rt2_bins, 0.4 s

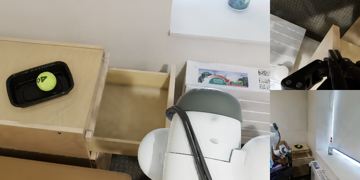R 422 61 -88, 35 -28 -89, 39 91 -13, 7. Camera 80 453 978, 48 -35 -80, -59 -81 0

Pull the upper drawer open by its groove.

0 131 144 125 128 128 128 193
